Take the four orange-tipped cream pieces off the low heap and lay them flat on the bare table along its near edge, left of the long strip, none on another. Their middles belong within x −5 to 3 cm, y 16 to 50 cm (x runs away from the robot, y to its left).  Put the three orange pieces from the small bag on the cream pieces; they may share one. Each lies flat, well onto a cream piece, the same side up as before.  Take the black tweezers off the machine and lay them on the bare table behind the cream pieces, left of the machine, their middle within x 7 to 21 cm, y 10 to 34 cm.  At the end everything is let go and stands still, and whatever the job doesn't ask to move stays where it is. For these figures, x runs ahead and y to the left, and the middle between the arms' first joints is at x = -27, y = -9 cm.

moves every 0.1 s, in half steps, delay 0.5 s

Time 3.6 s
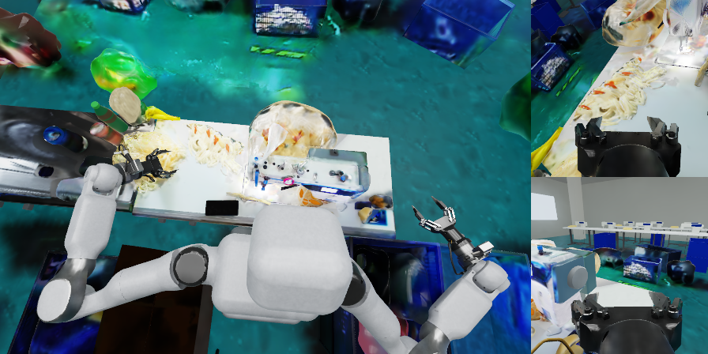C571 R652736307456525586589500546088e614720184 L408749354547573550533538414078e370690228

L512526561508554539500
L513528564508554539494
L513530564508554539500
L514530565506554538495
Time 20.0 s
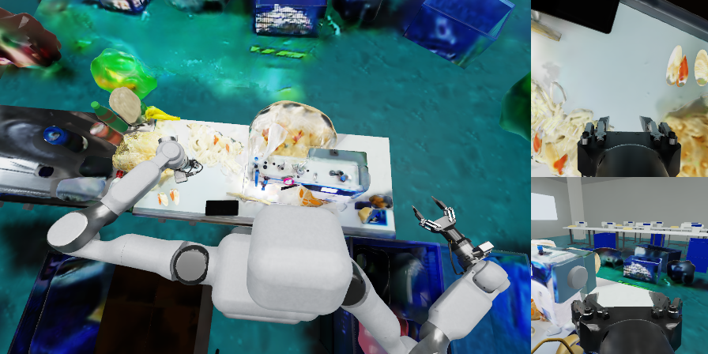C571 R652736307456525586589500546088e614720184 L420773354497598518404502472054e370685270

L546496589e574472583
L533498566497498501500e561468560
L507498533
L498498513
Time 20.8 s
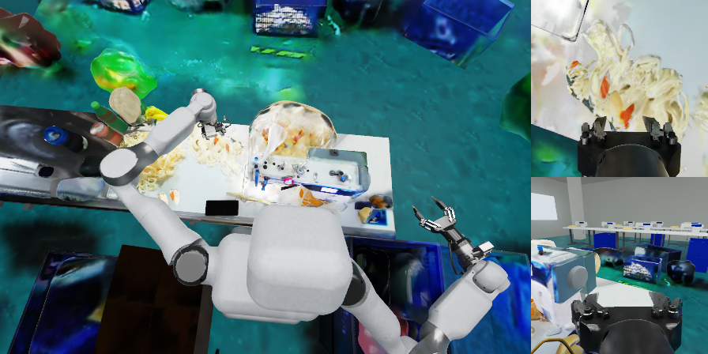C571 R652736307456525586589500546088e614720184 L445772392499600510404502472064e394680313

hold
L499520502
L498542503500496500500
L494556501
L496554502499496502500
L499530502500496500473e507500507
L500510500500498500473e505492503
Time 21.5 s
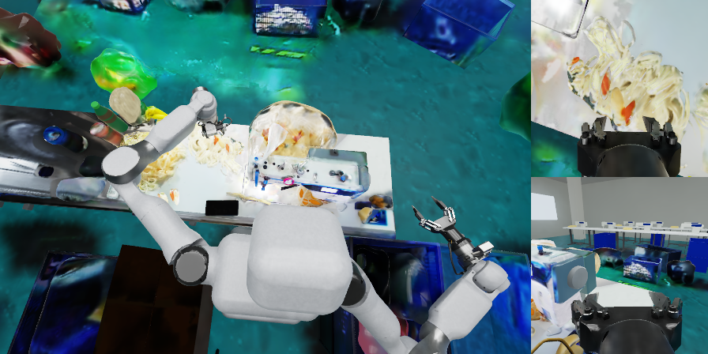C571 R652736307456525586589500546088e614720184 L445772393499599510404502472064e396680314

L499498502500500500482
L502500501500500500491
L502500501500500500491
L502500501500500500491
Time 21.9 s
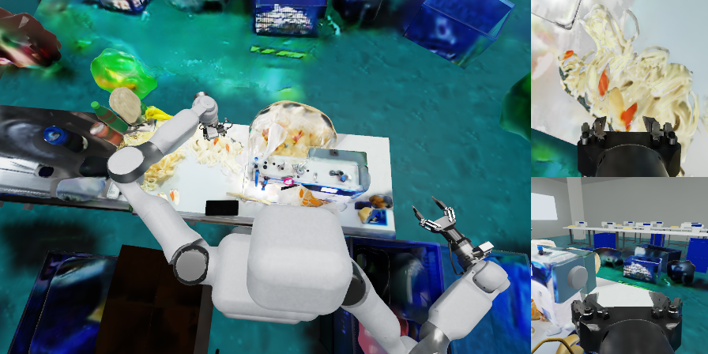C571 R652736307456525586589500546088e614720184 L444781394499600510405502470060e397683316

hold
hold
hold
hold
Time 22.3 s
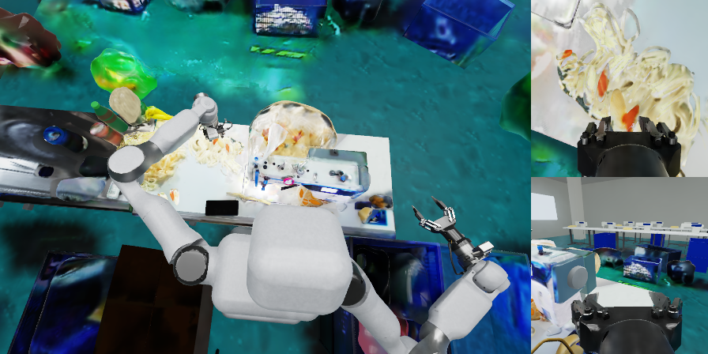C571 R652736307456525586589500546088e614720184 L444782394499600510405502469047e396681315

L496474488
L494446477
L471452439502502501490
L454472404
L442494379
L445500377500504500490e425490392
L447502375e433496385
L445502374
L445502374498504499490
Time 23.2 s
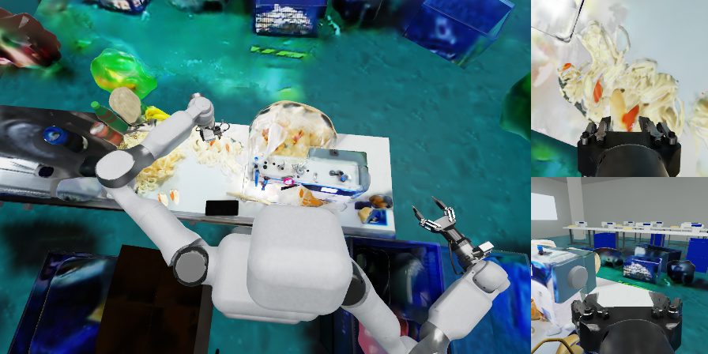C571 R652736307456525586589500546088e614720184 L440774385498599510405502469047e390678308

L448502376
L448504383
L450508384
L466528417501502498490
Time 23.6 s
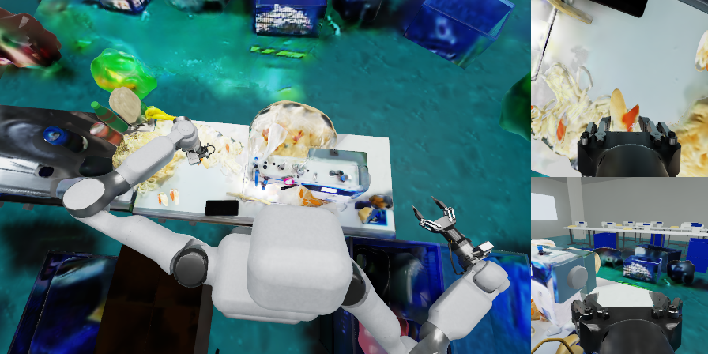C571 R652736307456525586589500546088e614720184 L428774361498599510404501471047e376678286

L481548446
L492556468
L496556481
L498534492497500501514
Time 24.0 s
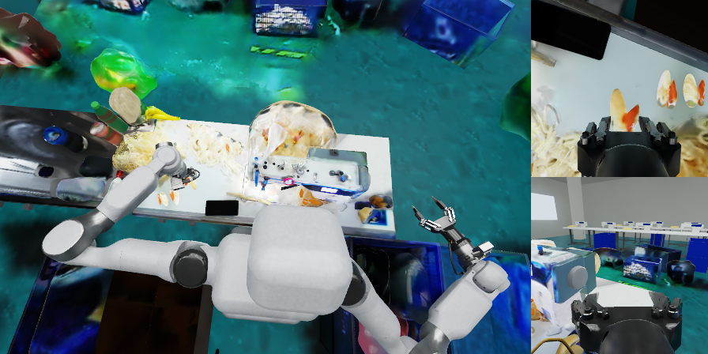C571 R652736307456525586589500546088e614720184 L416775336498600509404501472047e367685259

L497512493497500501511
L500502500500500500508
hold
hold
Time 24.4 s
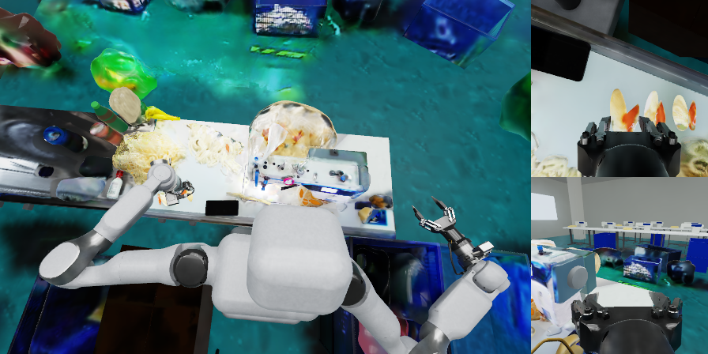C571 R652736307456525586589500546088e614720184 L412784327499599511404502473047e367688246

hold
hold
hold
hold
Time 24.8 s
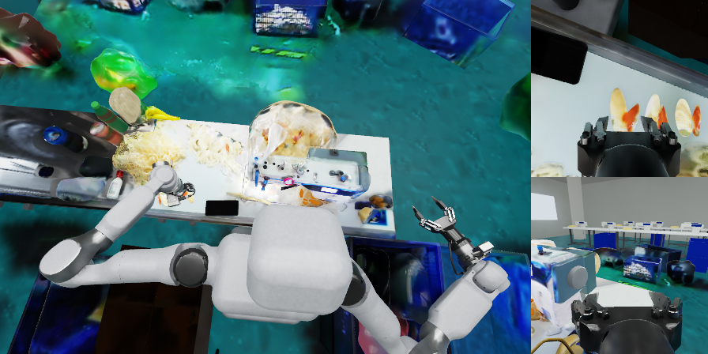C571 R652736307456525586589500546088e614720184 L412786327499600510404502473057e367688247

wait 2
L502468501
L504438505
L534430549504504501500
L562438580504506501500
L579462601502506501500
L579484608502506501500
L583494606502506501500
L582496603500506500500
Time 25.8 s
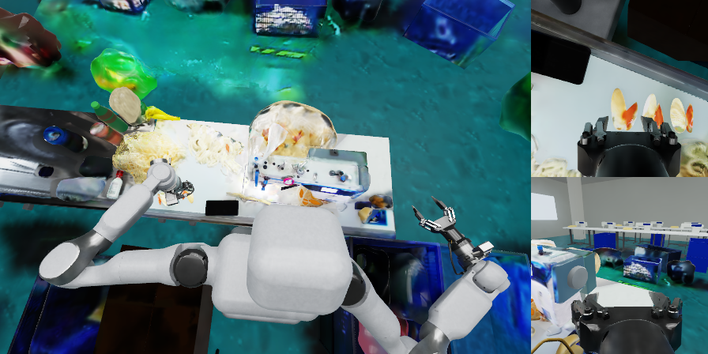C571 R652736307456525586589500546088e614720184 L413780327499600508404501473057e367688249

L583494606
L582494608502504501500
L583494606502506501500
L584494605e592476603
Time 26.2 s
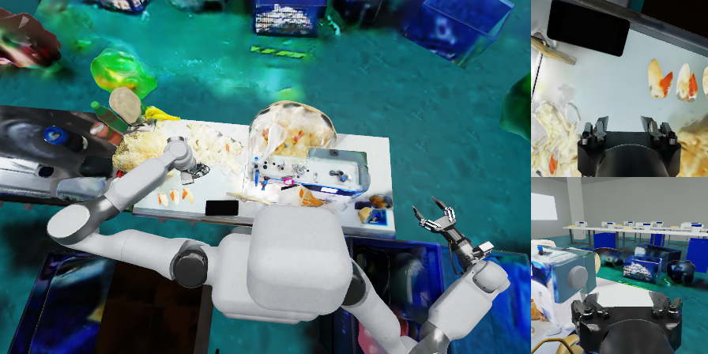C571 R652736307456525586589500546088e614720184 L429773347499600510403502477057e371680275

L566496585500502500500e579480577
L544496563
L518498534
L508498510
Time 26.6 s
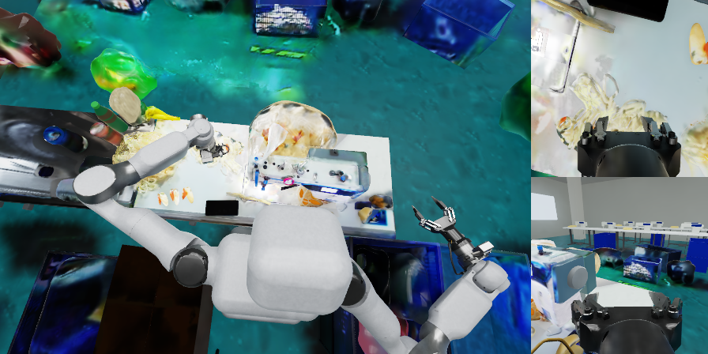C571 R652736307456525586589500546088e614720184 L447773368500600510402502481057e384674301

hold
hold
hold
L502520501
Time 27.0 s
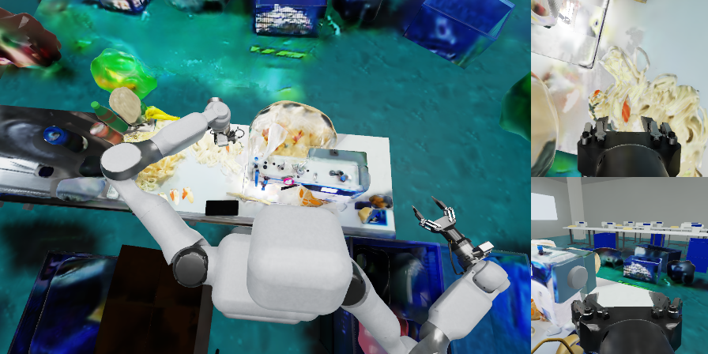C571 R652736307456525586589500546088e614720184 L459772383500599510402501482057e398672315

L502540504500496500500
L502552501500492500500
L502550501500494500500
L500530500499496502470
L500510500499498502470
L502500501500500500479
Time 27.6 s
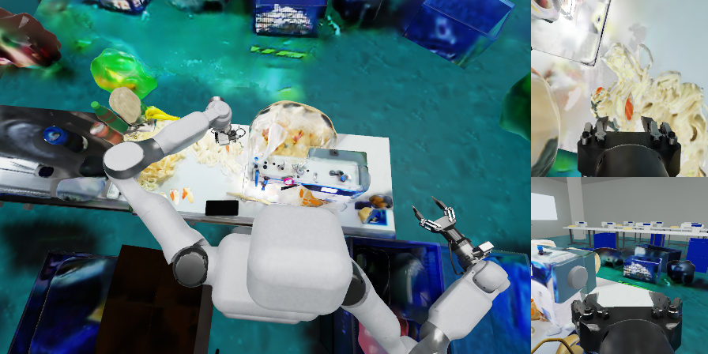C571 R652736307456525586589500546088e614720184 L459773384500599510402502482057e399672316

L500500500500500500489
L502500501500500500489
L502500501500500500489
hold
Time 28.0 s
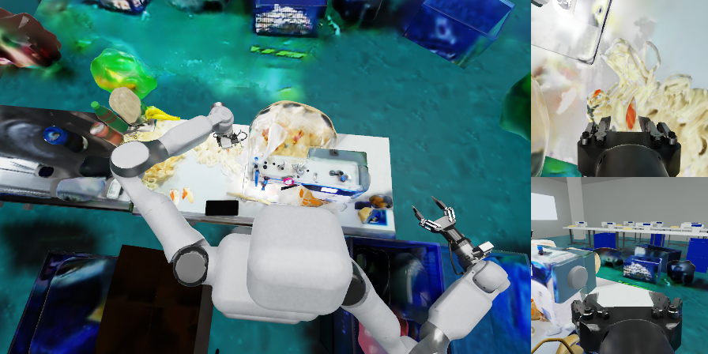C571 R652736307456525586589500546088e614720184 L460782384499599510403502478044e401676318

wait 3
L497474491
L492450483
L471452449
L453470416501498498490
L440490392
L440500388500498500490
L442502386
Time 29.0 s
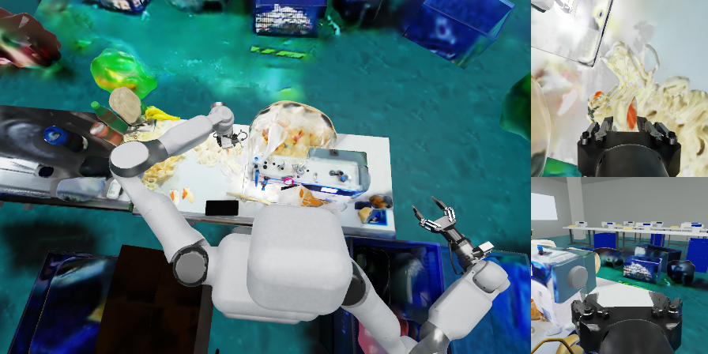C571 R652736307456525586589500546088e614720184 L459779383499600509403501478039e399675316

L443502384498498499490
L443502387500496500490e440518385
L442502389e447528375
L447508392498498499490
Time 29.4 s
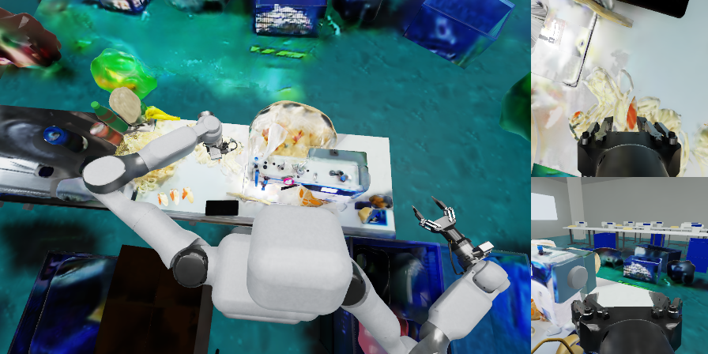C571 R652736307456525586589500546088e614720184 L450774366499599510403502476039e386673303

L452514400498496499490
L467532430
L484546456
L493554474
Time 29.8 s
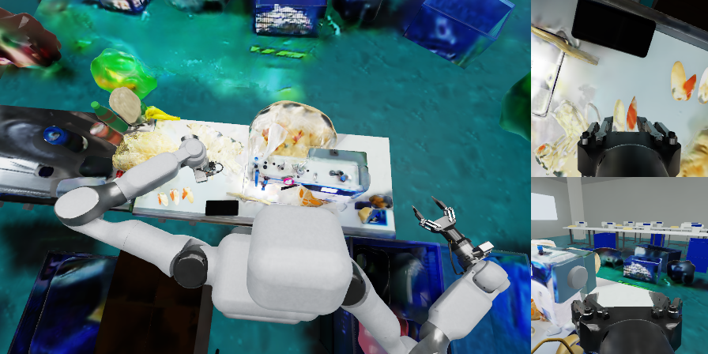C571 R652736307456525586589500546088e614720184 L437774344498599510404501474039e373677280

L497554483
L497532493498500499514
L497510493500500500511
L498500499500500500508
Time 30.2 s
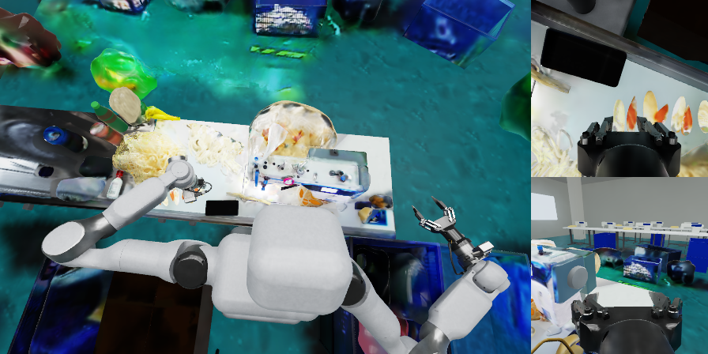C571 R652736307456525586589500546088e614720184 L428779328498599510404501472039e367684260

hold
hold
hold
hold
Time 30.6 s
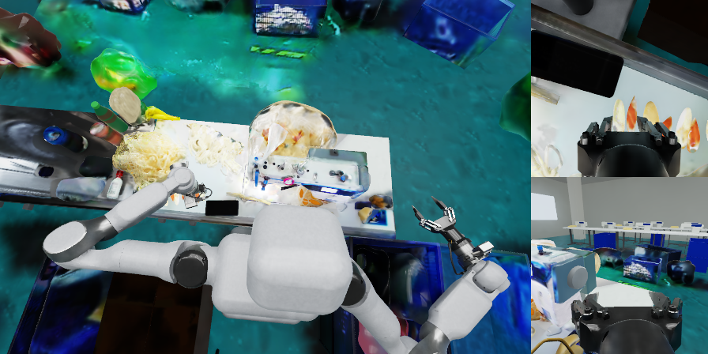C571 R652736307456525586589500546088e614720184 L427786325499600510404502472044e367685259

hold
hold
hold
hold
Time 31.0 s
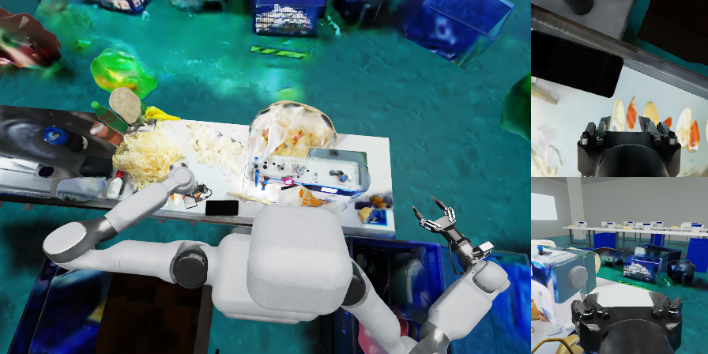C571 R652736307456525586589500546088e614720184 L427786325499600510404502472049e367685259

L507472497498496499500
L512444496496490495500
L536442497491478484500
L551454493484468477500
L551472493481464475493
L549484495481464475493
L549490492481464475492
L548490489480462477500
L548492486478462476494
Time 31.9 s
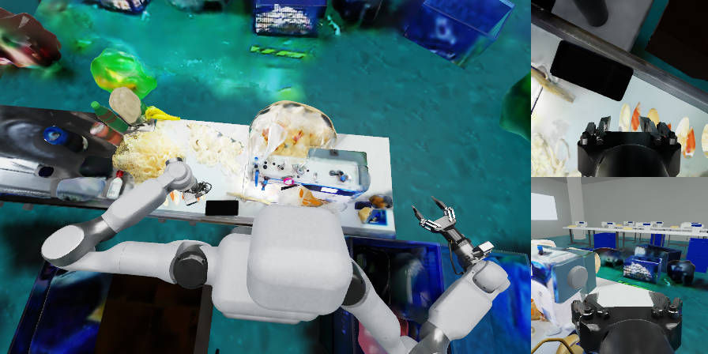C571 R652736307456525586589500546088e614720184 L431779323504600504407506463049e367685258

L548494486479464474500
L548496486478462476495
L549496485476462474500
L552496484479462474494
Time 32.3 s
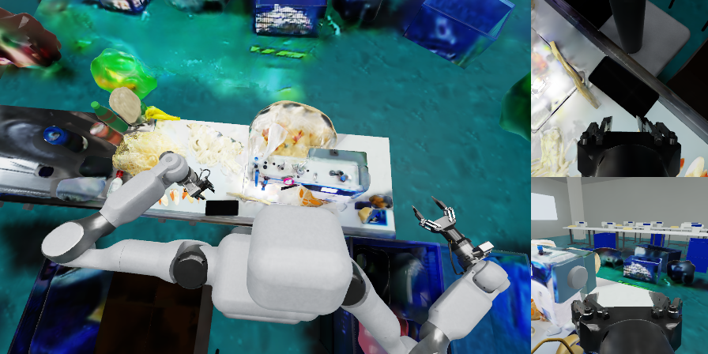C571 R652736307456525586589500546088e614720184 L444774320526596492425515436041e367684260

L553496482479462474495
L567492480483462472494
L574490480486462471500
L589486478496466471500
